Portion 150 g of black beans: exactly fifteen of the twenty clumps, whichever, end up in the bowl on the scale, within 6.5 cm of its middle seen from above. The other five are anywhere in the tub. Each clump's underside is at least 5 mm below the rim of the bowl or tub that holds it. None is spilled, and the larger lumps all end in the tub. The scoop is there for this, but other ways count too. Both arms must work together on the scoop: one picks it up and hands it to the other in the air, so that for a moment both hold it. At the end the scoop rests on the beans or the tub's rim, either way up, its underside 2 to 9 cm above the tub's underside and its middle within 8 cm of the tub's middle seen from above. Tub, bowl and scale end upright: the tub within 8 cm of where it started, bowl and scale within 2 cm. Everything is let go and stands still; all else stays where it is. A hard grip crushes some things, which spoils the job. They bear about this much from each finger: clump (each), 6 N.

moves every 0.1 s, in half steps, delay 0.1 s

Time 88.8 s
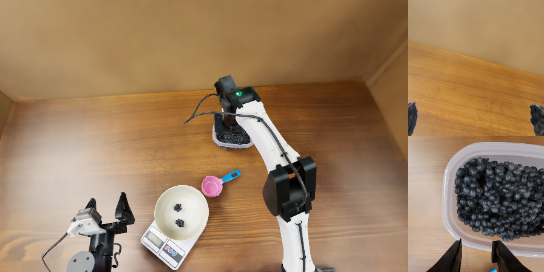C562 R516692355493598519600506504021 L429674294490508599596475512090

R498506498
R500506498
R500506498
R502506498
R502506498
R500506498
R500506498
R500506498
R502506498
R502506498
R500506498
R500506498
R500506498
R500506500
R506510496498488494516
R512512495499474490516
R514514499503462486508
R514516501507456484500
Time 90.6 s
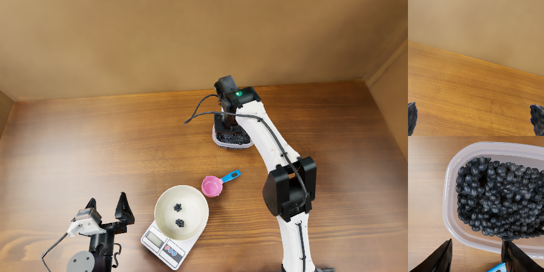C562 R516693355493598519599505510036 L429674294490508599596475512090

R516514507509454484500
R517502513513452485500
R519494517517452485500
R521492515517452485500
R521488517519452485500
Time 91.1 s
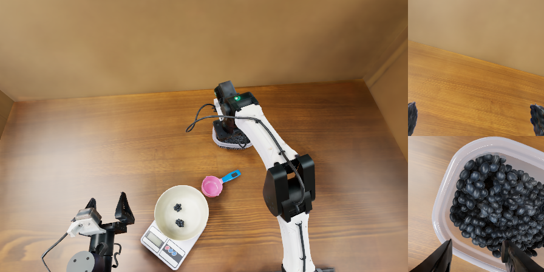C562 R517698355494598519593498537036 L429674294490508599596475512090

R519484519521452485500
R517486519519464489500
R515488519515476491500
R513488519512486493500
R513490521512490495500
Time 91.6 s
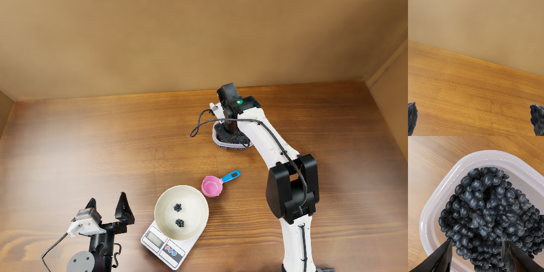C562 R518700358493596526581490557036 L429674294490508599596475512090

R513496521510494497500
R513498519508496496500
R513498515506498496500
R509500511506498496500
R509500511
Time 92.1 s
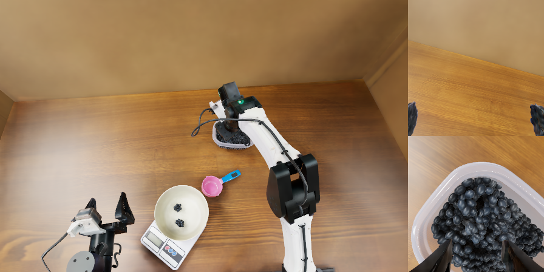C562 R518700361493595529580488559036 L429674294490508599596475512090

R510500507
R510498505
R512498505
R510498505
R508496504
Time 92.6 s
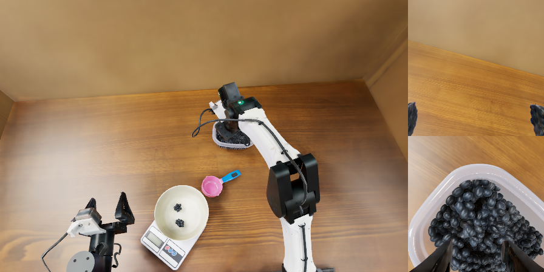C562 R519700361493595530579487560036 L429674294490508599596475512090

R504494502
R502494502
R500492500
R500492502
R500492502
R498492502
R498492502
R498494502
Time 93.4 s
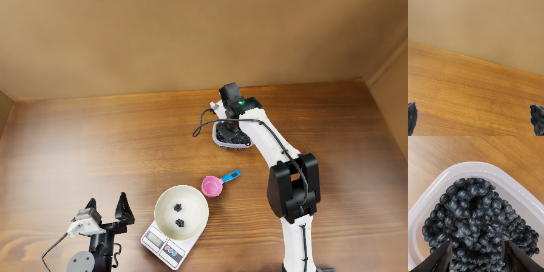C562 R520701361494595530579486560036 L429674294490508599596475512090

R498494500
R498496500
hold
hold
hold
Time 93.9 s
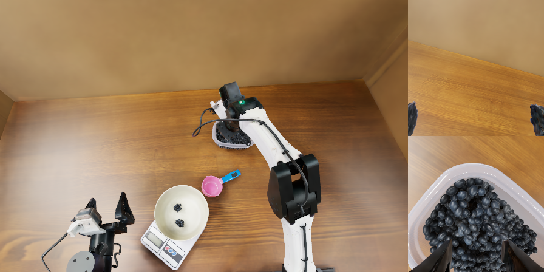C562 R520700361494595531579485559036 L429674294490508599596475512090

hold
R502514502496500500495
R506526502494502500495
R504536506
R503546510
R499554512
R499564512494500498500
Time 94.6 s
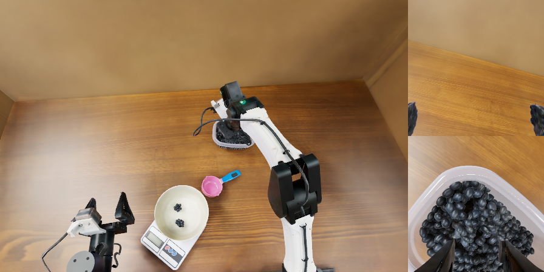C562 R520700363494594532580485559032 L429674294490508599596475512090

R499572510492500498500
R500570506490500497500
R502564500490500497500
R502562502490500497500
R502560502492500498500
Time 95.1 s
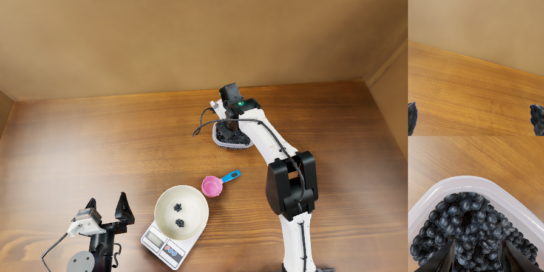C562 R519703365494594534580485559032 L429674294490508599596475512090

R502562500490500497500
R502562500490500497500
R502564498490500497500
R502560500490500497500
R500558498490500497500
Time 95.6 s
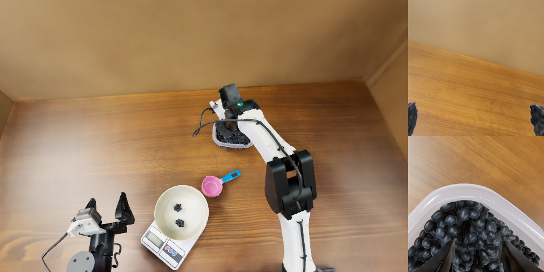C562 R519705366493594535580484558032 L429674294490508599596475512090

R502556496490500497500
R502552496490500497500
R502550496490498497500
R502550494490500497500
R502548494490500497500
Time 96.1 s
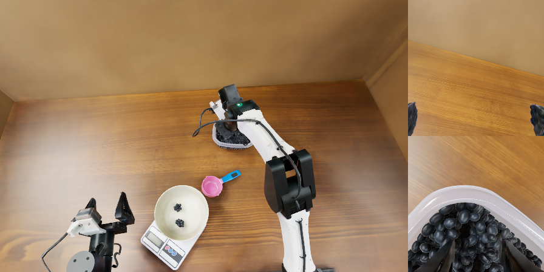C562 R519707367493594534580484558032 L429674294490508599596475512090

R502540496492500498500
R500522498
R500506502
R498504502
R496502502
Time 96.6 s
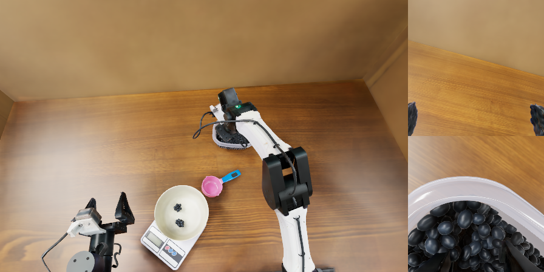C562 R520712366495595531580486559032 L429674294490508599596475512090

R496500502
hold
hold
hold
hold
hold
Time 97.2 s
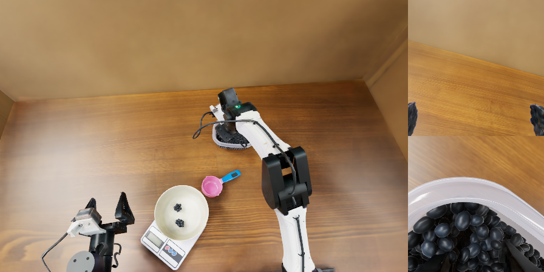C562 R520712366495595531580485559032 L429674294490508599596475512090

R498498500500498502488
R498498500500500502488
R498500498500498502494
hold
hold
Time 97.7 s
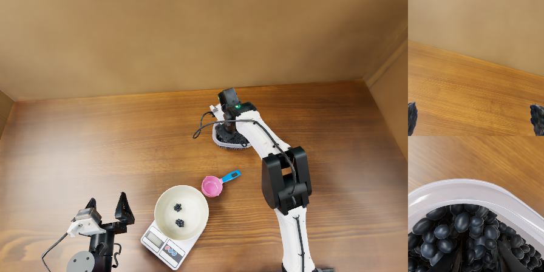C562 R520712366495595531580485559021 L429674294490508599596475512090

hold
R500490500502500500500
R500482502504500500500
R500470502506500502500
R500458504508500502500
R497442510514500505500
R495426516518500505500
R493408518520500507500
R491392518520500507500
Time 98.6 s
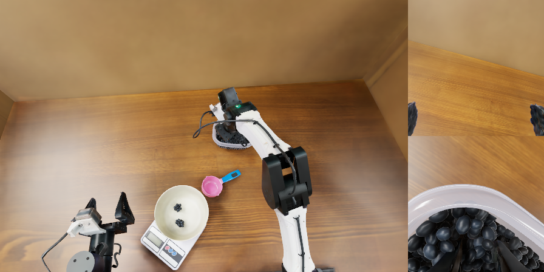C562 R519711367494594532579485559021 L429674294490508599596475512090

R491398510514512509500
R494406500507524510500
R494418492501536514500
R495428488499544516500
R491432487499548518500
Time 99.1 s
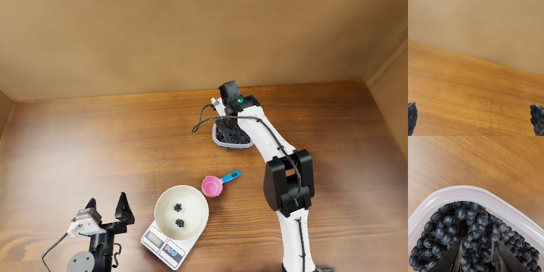C562 R519703366494595532585488551021 L429674294490508599596475512090

R487438483497550518500
R483438483497550518500
R481440483497552520500
R483444481497552520500
R485448479495550518500
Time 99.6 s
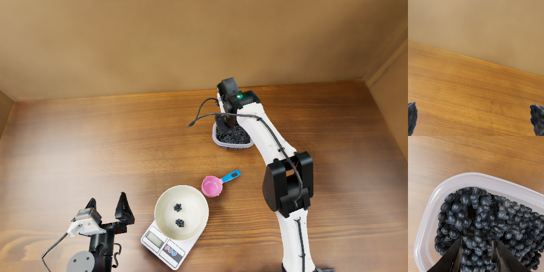C562 R519699362495597526597498526021 L429674294490508599596475512090

R487450485499538514500
R487452489501530512500
R491458485500524508500
R491456481498524508500
R491456483500522508500
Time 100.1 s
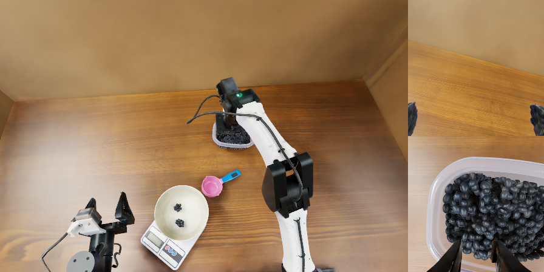C562 R518698359494598520600504506021 L429674294490508599596475512090

R491458483500522506500
R491460485500518506500
R490458491504512504500
R490460497506508504500
R492462498506506502500
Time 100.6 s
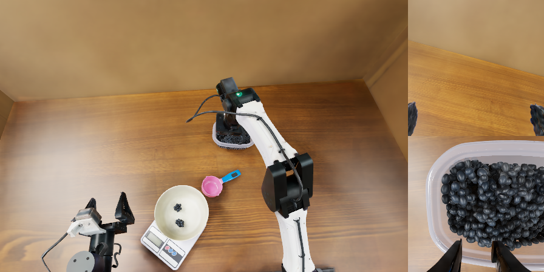C562 R518697357494598517600507497021 L429674294490508599596475512090

R492462498508504502500
R492464500508504502500
R494466498506502500500
R498470498
R500478502
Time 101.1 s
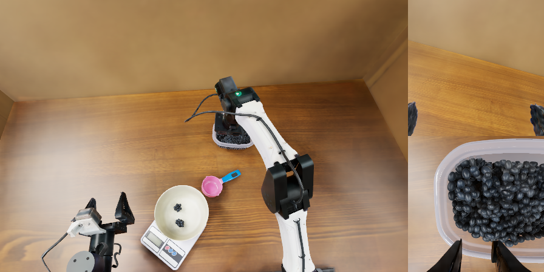C562 R517694356493598518600508495021 L429674294490508599596475512090

R502488502
hold
hold
R502504500
R502504500
R502504500
R502504500
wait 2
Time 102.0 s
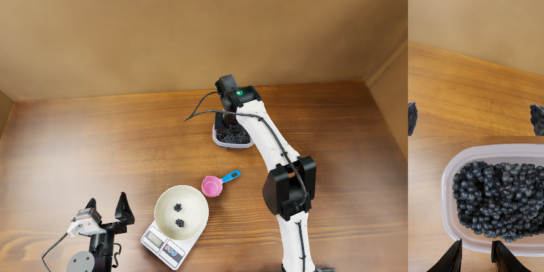C562 R517692356493598520600508495021 L429674294490508599596475512090

hold
R504506496500484500516
R506508492500470500516
R508510492500456500508
R508510494502448502500
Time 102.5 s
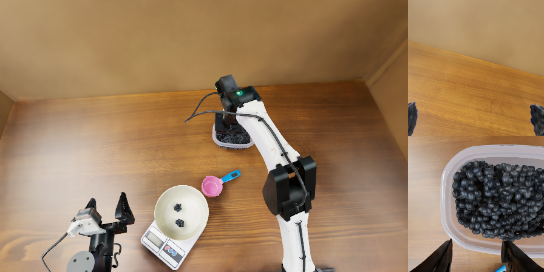C562 R517692356493598520600507502036 L429674294490508599596475512090

R506510498504442504500
R510510499504442506500
R512510501504442506500
R510510499504442506500
R506510498506440506500
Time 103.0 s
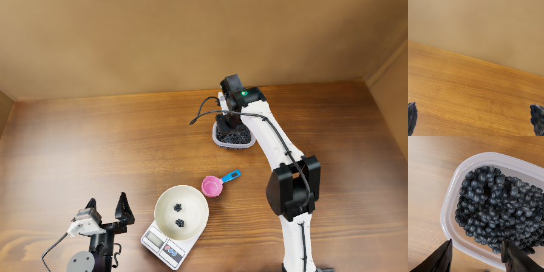C562 R517693357486597520594506533036 L429674294490508599596475512090

R504512498506440506500
R506512496506440506500
R506512498506440506500
R506514500506440506500
R504516502506440506500
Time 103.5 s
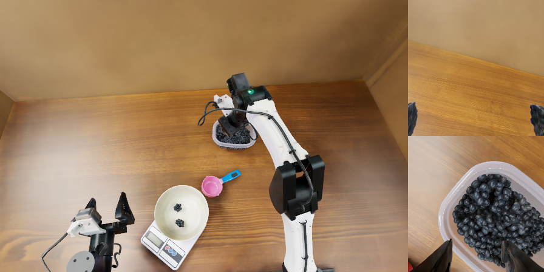C562 R518693358479596519577505563036 L429674294490508599596475512090

R504518504506440506500
R502522506506440506500
R502532506504440506500
R502540504502440506500
R502542504502440506500
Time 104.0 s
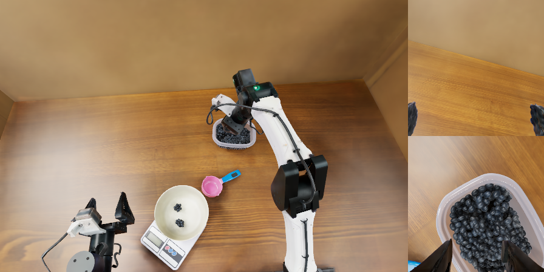C562 R518690359472594518551499586036 L429674294490508599596475512090

R502540506502440506500
R504540500500440506500
R506542494498440504500
R506546494496454506500
R504548500496468506500
